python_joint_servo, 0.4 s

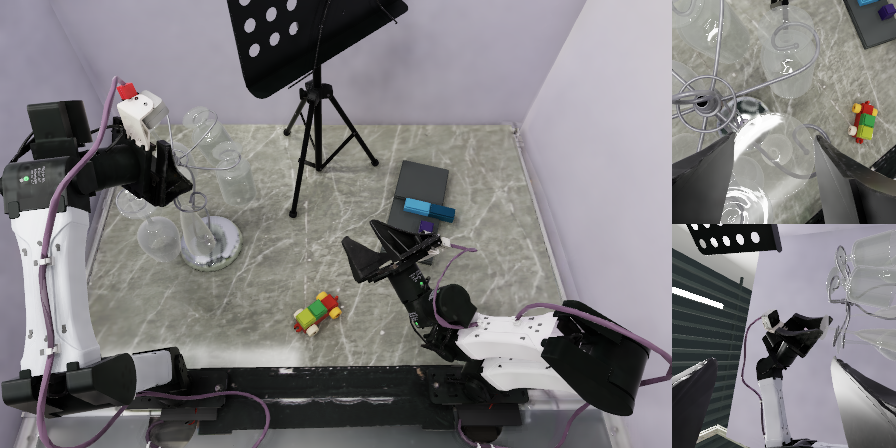R joints 55 67 8 80 23 100, 203 -65 303, 80 47 38, 15 45 -88, 90. L joints 8 72 96 -69 40 26, 279 258 374, 65 -54 -54, -60 -80 8, 63. Camera -180 5 966, 52 -3 -85, -2 -100 2
right.servo_j([0.956, 1.165, 0.139, 1.404, 0.396, 1.749])
right.gripper.move(0.090)
left.servo_j([0.147, 1.262, 1.683, -1.200, 0.696, 0.449])
left.gripper.move(0.063)

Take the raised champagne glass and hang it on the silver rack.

left.servo_j([0.139, 1.193, 1.644, -1.254, 0.734, 0.469])
left.gripper.move(0.046)
